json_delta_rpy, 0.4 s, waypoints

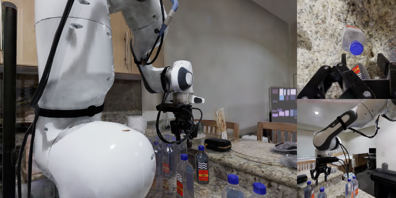R 477 208 224, 1 2 -100, 4 100 2, 59. Camera -88 -286 415, 61 79 1, 79 -61 -3

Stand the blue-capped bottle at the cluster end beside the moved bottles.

{"arm": {"position": {"x": 0.8, "y": -1.6, "z": -46.5}, "rotation": {"roll": -1.1, "pitch": 0.2, "yaw": -0.8}, "grip": 0.66}}
